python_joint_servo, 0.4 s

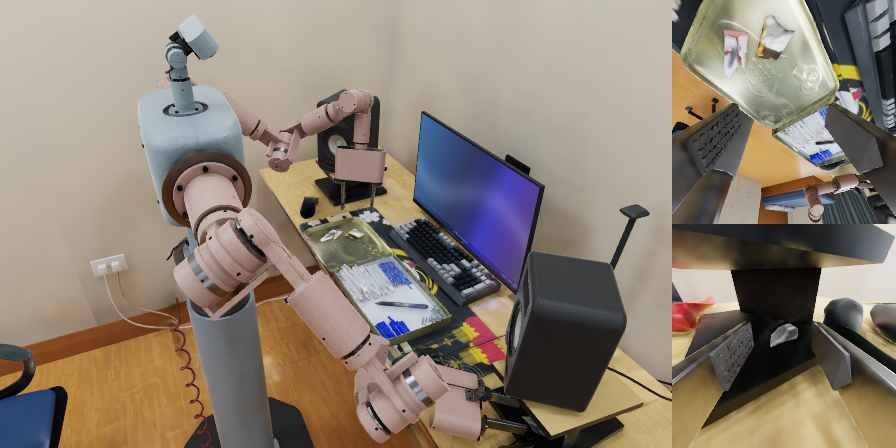R joints -56 52 1 -87 -38 91 123, 514 -573 45, 84 -53 -14, -53 -85 0, 56. L joints -138 -100 126 -79 -41 118 -109, 466 152 154, -14 -22 -97, 82 -58 1, 82. Camera -72 -994 953, 31 76 -56, 93 -38 0
right.servo_j([-0.976, 0.907, 0.011, -1.526, -0.672, 1.585, 2.139])
right.gripper.move(0.056)
left.servo_j([-2.411, -1.746, 2.205, -1.381, -0.714, 2.054, -1.901])
left.gripper.move(0.082)

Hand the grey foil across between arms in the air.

right.servo_j([-0.958, 0.925, 0.035, -1.387, -0.662, 1.469, 2.187])
right.gripper.move(0.055)
